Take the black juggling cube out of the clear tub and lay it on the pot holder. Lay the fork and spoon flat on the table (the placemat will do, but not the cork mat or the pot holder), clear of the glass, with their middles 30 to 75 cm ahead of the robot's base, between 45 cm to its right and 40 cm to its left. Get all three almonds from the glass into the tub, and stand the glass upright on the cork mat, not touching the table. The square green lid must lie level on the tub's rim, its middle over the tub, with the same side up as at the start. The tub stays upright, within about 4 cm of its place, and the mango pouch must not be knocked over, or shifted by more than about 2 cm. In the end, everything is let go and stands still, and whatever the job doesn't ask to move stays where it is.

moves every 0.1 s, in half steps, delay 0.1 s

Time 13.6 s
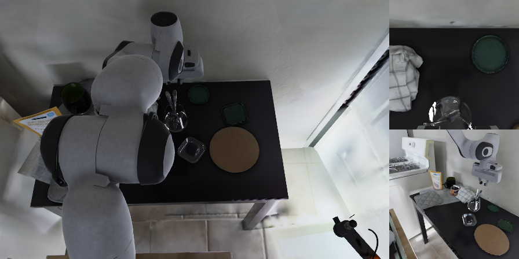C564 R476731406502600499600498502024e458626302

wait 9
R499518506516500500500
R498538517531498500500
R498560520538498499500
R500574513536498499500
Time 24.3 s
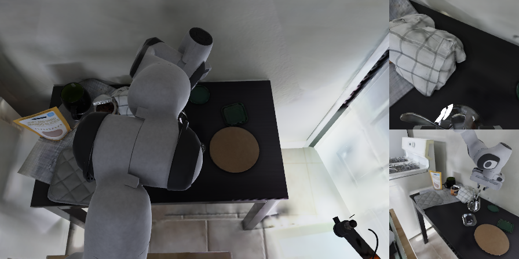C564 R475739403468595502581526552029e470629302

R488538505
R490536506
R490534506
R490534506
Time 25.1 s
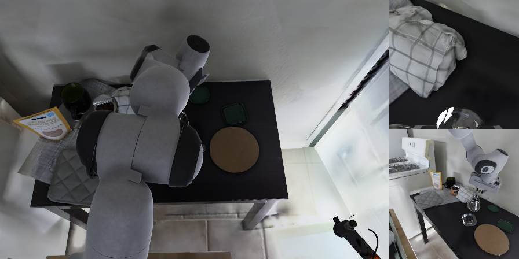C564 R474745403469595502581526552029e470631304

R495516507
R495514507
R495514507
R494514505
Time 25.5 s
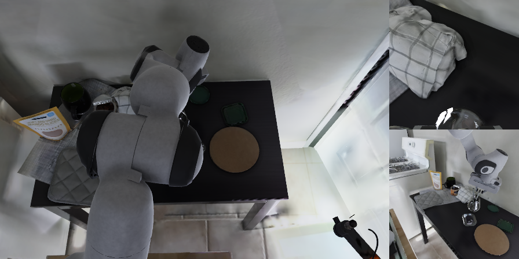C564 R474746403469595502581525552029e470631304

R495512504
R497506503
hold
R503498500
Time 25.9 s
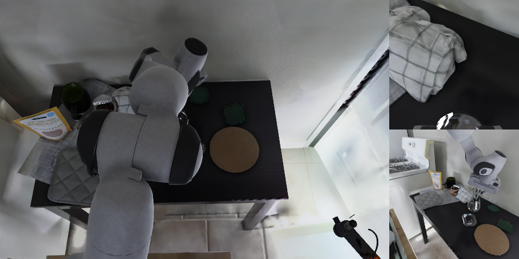C564 R473747403469595503582525552029e470632305

R504496499
R504496499
R503496500
hold
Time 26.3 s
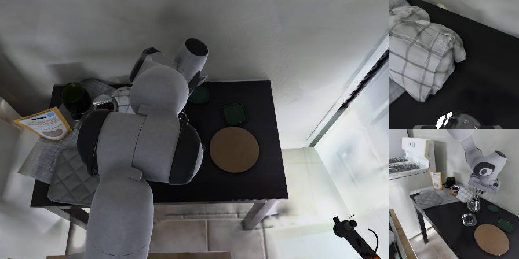C564 R473748403469595503582525552029e470632305

R500496500
R498496501
R500496500
R500496500
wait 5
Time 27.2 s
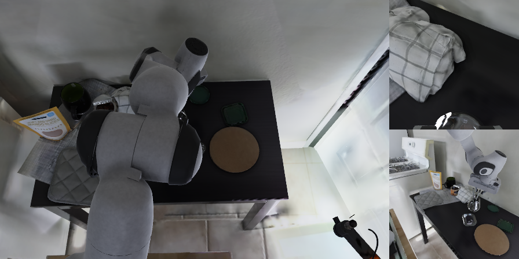C564 R473747404469595504582525552029e470632305

hold
R499500498498500501493
R499500498498500501493
R499500498498500501486
R499500498498500501489
R499500498498500501493
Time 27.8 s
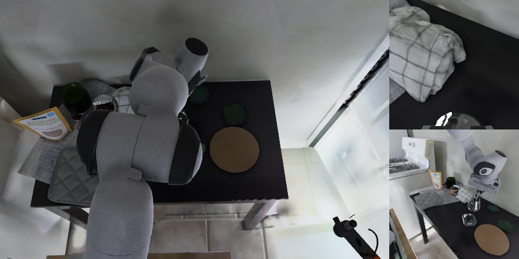C564 R473747404469595503582525552016e470632305

R500500500500500500491
R500500500500500500495
R500500500500500500495
R501474502500500500495
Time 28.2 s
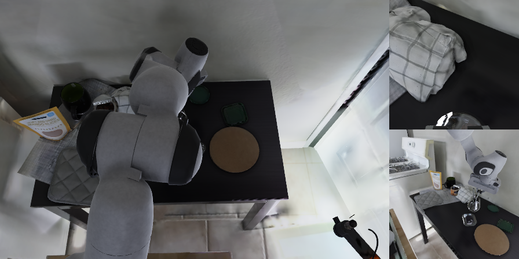C564 R473747403469595503582525552013e470632305

R500450503
R499414508
R497386513
R499364511
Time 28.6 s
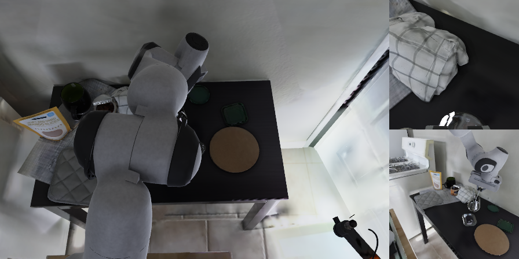C564 R473741404468595503581526553013e469629303

R499354508
R499364493498502494490
R499380480497500490490
R494438453494492474490
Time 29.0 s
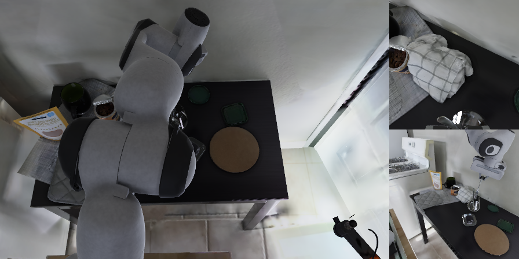C564 R472719406467594503580526554013e466623296

R490490432491484461490
R485536413490482454490
R480558405491482455490
R485558411495484460490
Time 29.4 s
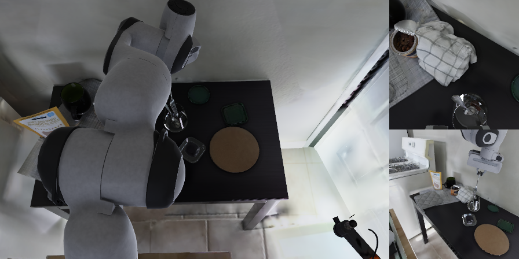C564 R470714398480598497578518559013e462617290

R488556411493482457490
R492554413490478454490
R491554414489476452490
R486558415489476452490
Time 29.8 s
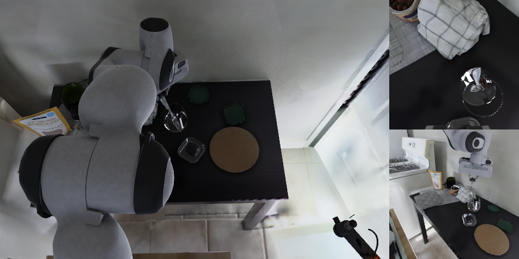C564 R467723386499599489574508567013e458614287

R490544438493482464490
R491544440495482465490
R493546438495480465490
R496540446496482467490
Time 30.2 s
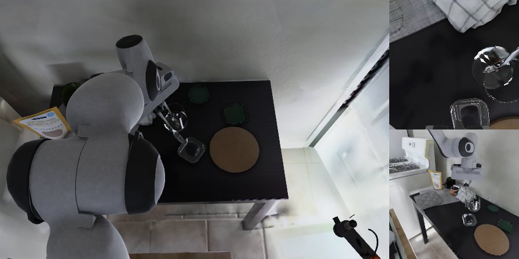C564 R464731376517597482568502574013e455614286

R488548439495480465490
R487552438493476464490
R490544448494480468490
R488550445493478467490
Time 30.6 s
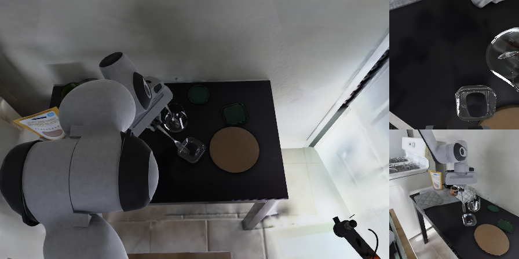C564 R463738367534592479560496580013e452614286

R489556444490478464490
R493550457493482470490
R488560455490484472490
R487566453489484475490
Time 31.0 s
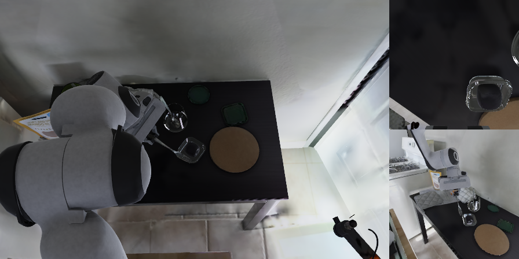C564 R460744358548585477553494585013e449615288

R489574446488484473490
R491560461492486478490
R491566461491486476490
R491568461489484475490
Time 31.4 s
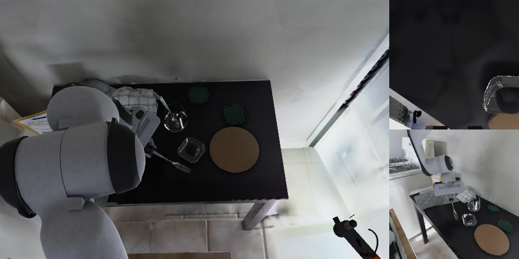C564 R458752350557577473548495588013e447618292

R490574456488482473490
R490562469492484478490
R491562476495486481490
R496558485497486484490
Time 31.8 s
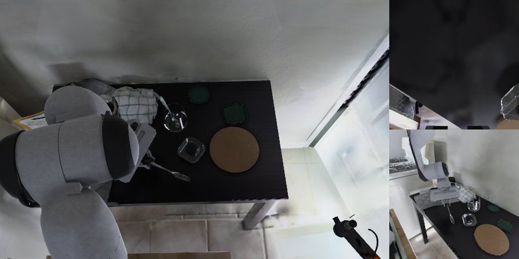C564 R457760343566569470543498590013e443622298

R498556491498488486490
R499550498500488487490
R498548507501490492490
R497544513503492495490
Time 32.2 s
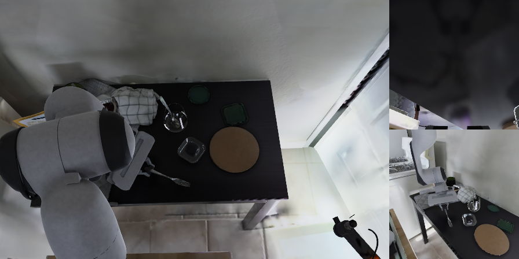C564 R456766339570564470540499592013e441627302

R497540515505492496490
R498538517506492495490
R497536515507492496490
R496538514507492496490
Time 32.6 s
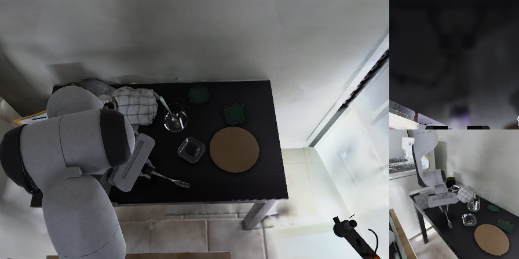C564 R457769339571563469540500592013e440629305

R496538514506492498490
R496534514506492498490
R496528514507492499490
R496524514507492499490
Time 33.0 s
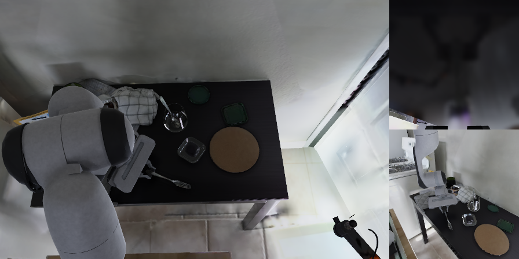C564 R457771339572562469540500592013e439631306

R496522514507492499490
R494520515507492499490
R494520515507492499490
R493520511506494501490
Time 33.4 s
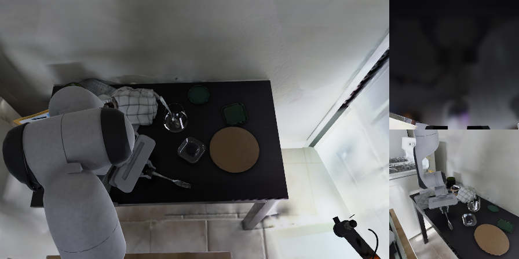C564 R457772340572562471539498592013e439632307

R495516507
R498508504
hold
hold
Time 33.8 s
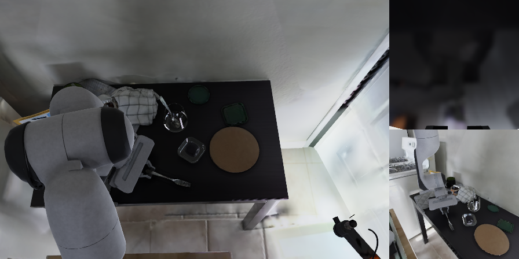C564 R456775341573563473537497593013e439634308

R500496500
R502496499
R500496497
R500496497
R500496497
R500496497
R500496497
R500496497
R500496497
R500496497
R500496497
R500496497
R500496497
R502496496
R502498496
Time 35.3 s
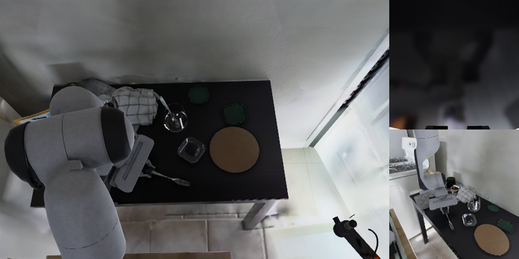C564 R456775341573563474537496593013e439634308

hold
hold
hold
hold
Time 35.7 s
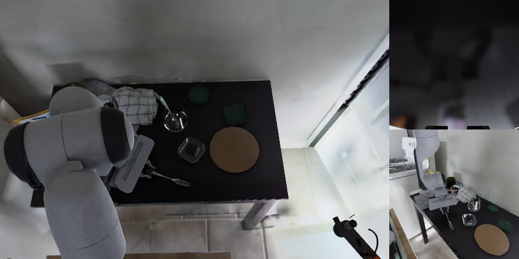C564 R456774341573563473537496593013e439633308

hold
R498500501500500500527
R498500501500500500527
R498500501500500500524
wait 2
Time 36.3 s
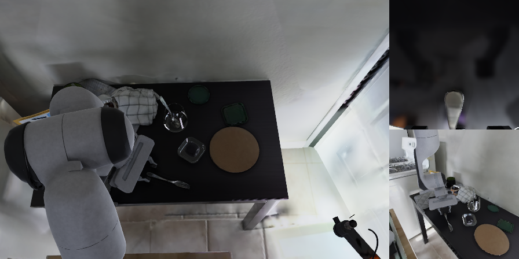C564 R456774341573563473537496593041e439633308

hold
hold
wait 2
R502458506
R503414510500500503500
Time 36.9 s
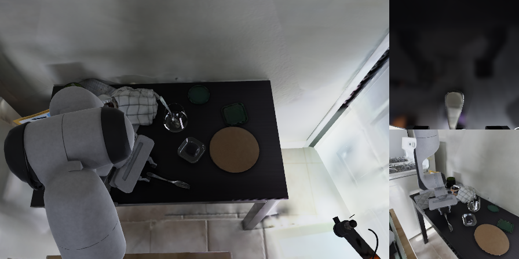C564 R456774341573563474537496593039e439632307

R509402526506500516500
R511402535513502531500
R516416547519504541500
R520434551520506549500
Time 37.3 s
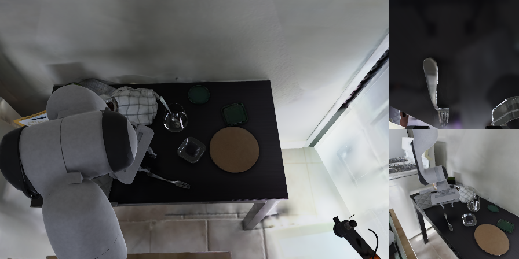C564 R457763347569570478536494593039e443625301

R519446554521506550500
R516454560520506551500
R511460556520506551500
R508464553520506551500
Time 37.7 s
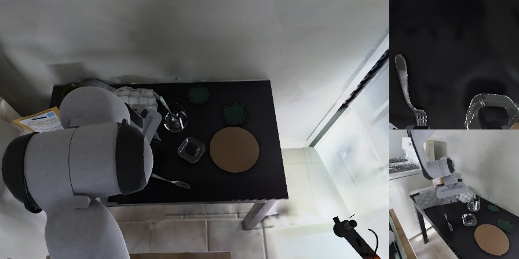C564 R461754358549586487540491591039e451617292

R506466555520506551500
R506464555520506551500
R506464557521506550500
R508462559520504549500
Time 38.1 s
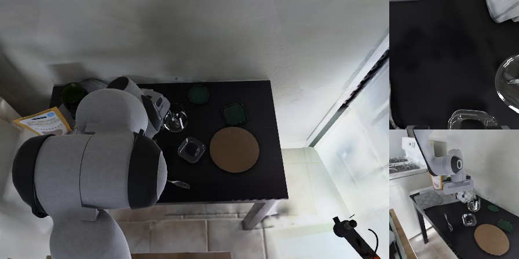C564 R463748367524597496545492589039e456615288

R506462560520504549500
R506464563521504550500
R508462572523504549500
R510460578523504549500
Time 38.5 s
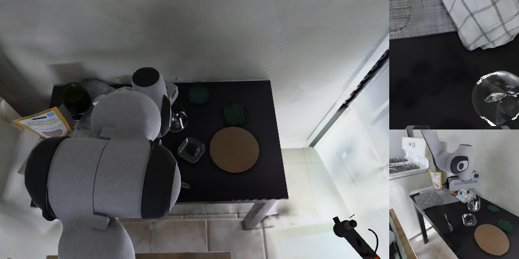C564 R465742375499600507549494587039e462614285

R511460585521504550500
R510462590521504553500
R507468593518504556500
R506472594518502558500
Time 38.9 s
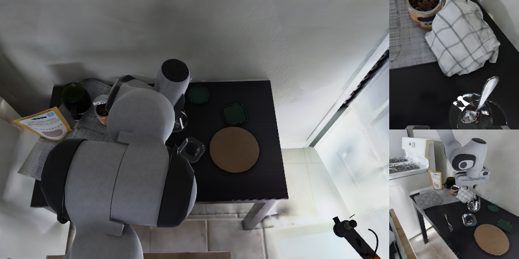C564 R468733385478596519552495585039e468614284

R499488574513500544500
R494502552507500530500
R486512533503500519500
R477514519502498514500
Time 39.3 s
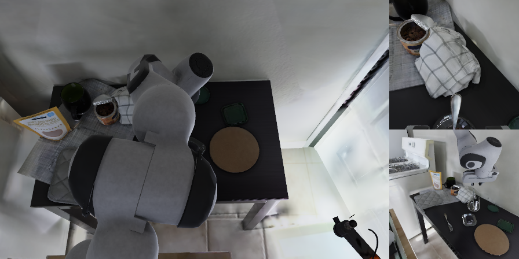C564 R472729393463589526554498584039e475617285

R476512515500498513500
R480508514502498512500
R487508513499498508500
R493508511499498506500
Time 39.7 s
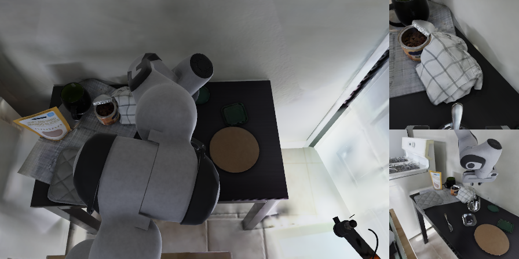C564 R469730395460588526554500584039e477618286

R498506507
R498504504
hold
hold
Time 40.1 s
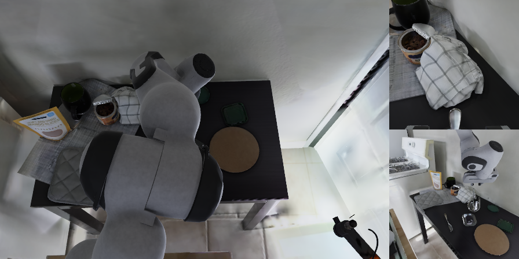C564 R469731396457587526553501585039e478620288

hold
R502498496
R503498495
R503498495
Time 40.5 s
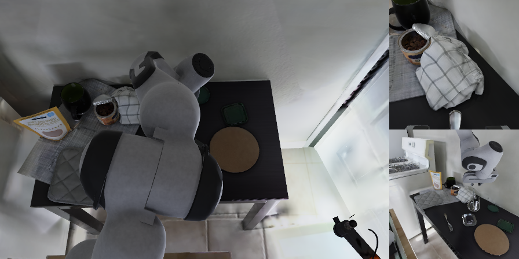C564 R468731396457587526553501585039e478620288

R502496496
R502496496
R500496497
R500496497
R499496496
R499498496
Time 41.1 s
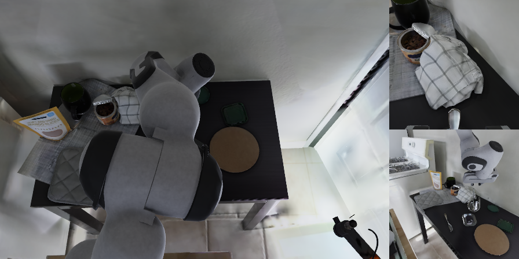C564 R469731396457587526553501585039e478620288

R499500496
R499502496
R501502494
R499502496
R499502496
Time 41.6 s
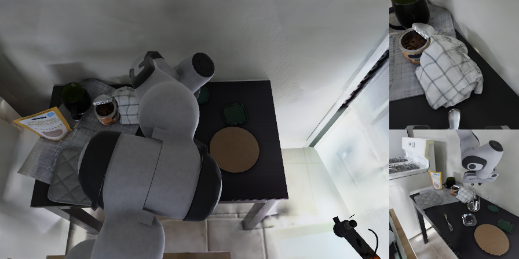C564 R469731396458587526553501585039e477620288

hold
hold
hold
hold
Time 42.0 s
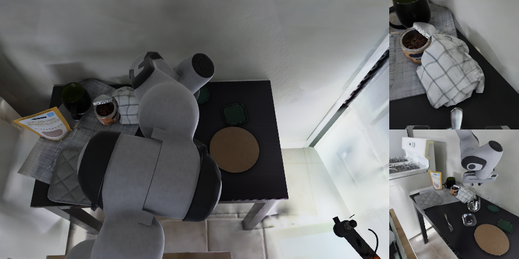C564 R469731395458587525553501585039e477620288

hold
R491524508498498501500
R485544513498496501500
R483548514
R483558520498494501500
R486560524
R490558529501494502500
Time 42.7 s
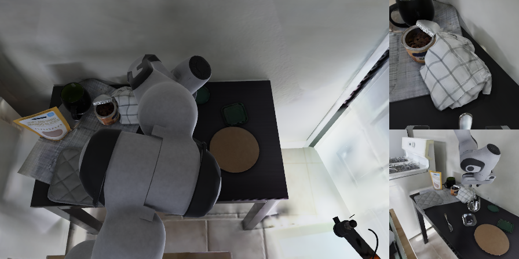C564 R466735395456587523552503585039e477621290

R494552531503494500500
R497546531503494500500
R500540531503494497500
R500538528503496497500
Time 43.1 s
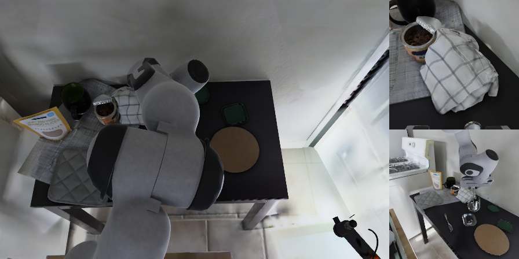C564 R464740395455587522551505586039e479624293

R500536528503496497500
R499536527503496497500
R499536527503496497500
R502532524505496496500
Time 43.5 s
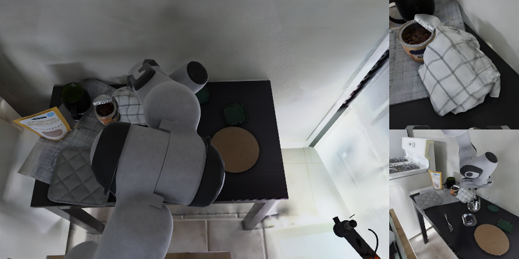C564 R463743396455586522551506586039e480626295

R505526525505494496500
R506522523505494496500
R506518523503494497500
R506518523503496497500
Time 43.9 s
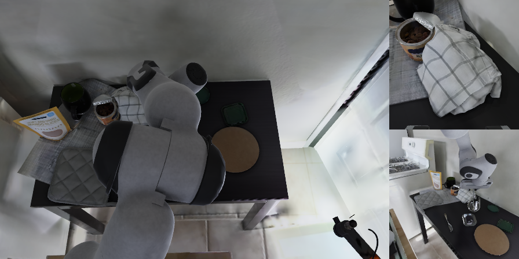C564 R462744396455586522551505586039e480627296

R505518522503496497500
R504518520
R502516514
R499508508
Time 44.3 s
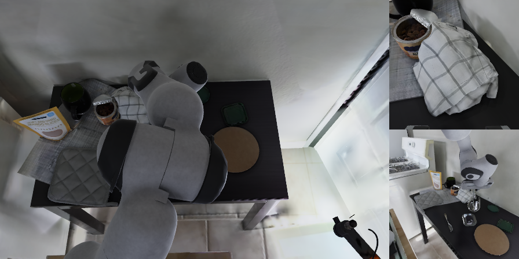C564 R463746398455587522550503587039e481628297

R498500504
R497494500
R499490498
R497492497
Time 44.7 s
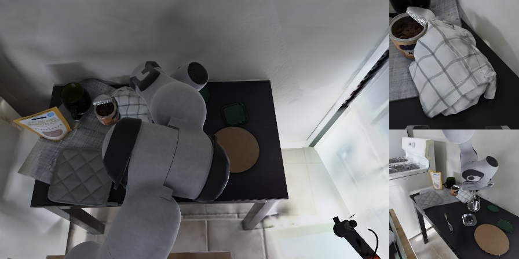C564 R463747400455586522549503587039e482630298

R499492496
R499494493
R501494494
R501494494
